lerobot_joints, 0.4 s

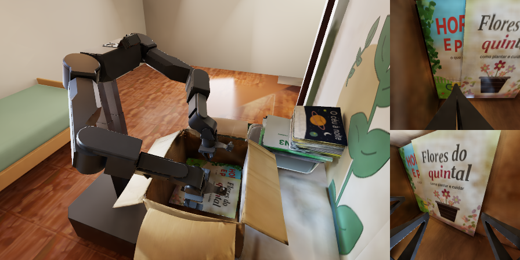R joints -67 45 92 -67 -114 -5 60, 499 -263 91, -4 46 -89, 7 -89 -46, 100. L joints 70 8 -94 59 104 71 -55, 480 -82 100, 3 1 -100, 8 -100 -1, 0. Camera 682 -800 768, -29 77 -56, 94 35 0
{"right_j1.pos": -67.0, "right_j2.pos": 45.0, "right_j3.pos": 92.3, "right_j4.pos": -66.8, "right_j5.pos": -114.5, "right_j6.pos": -5.4, "right_j7.pos": 60.4, "right_grip.pos": 100, "left_j1.pos": 69.9, "left_j2.pos": 8.3, "left_j3.pos": -93.8, "left_j4.pos": 59.0, "left_j5.pos": 104.3, "left_j6.pos": 70.8, "left_j7.pos": -55.4, "left_grip.pos": 0}

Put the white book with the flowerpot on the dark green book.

{"right_j1.pos": -65.7, "right_j2.pos": 45.2, "right_j3.pos": 90.0, "right_j4.pos": -66.6, "right_j5.pos": -113.4, "right_j6.pos": -5.7, "right_j7.pos": 61.1, "right_grip.pos": 99, "left_j1.pos": 68.0, "left_j2.pos": 8.8, "left_j3.pos": -93.1, "left_j4.pos": 58.3, "left_j5.pos": 103.4, "left_j6.pos": 70.3, "left_j7.pos": -52.6, "left_grip.pos": 0}
